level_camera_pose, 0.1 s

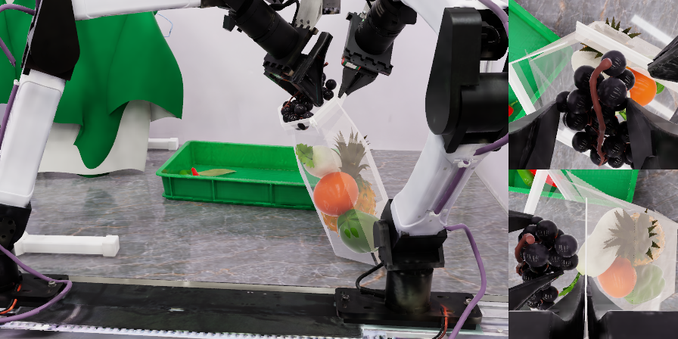R 150 207 954, -26 67 69, 94 34 1, 1. L 92 223 984, 68 63 36, 48 -1 -88, 57. Camera 489, 0 35 94, 100 0 0
R538552489474567569594534501001 L523556496568563536548499412057

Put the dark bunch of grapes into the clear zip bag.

R538552489474567569594534501000 L523560496569562537548499412016
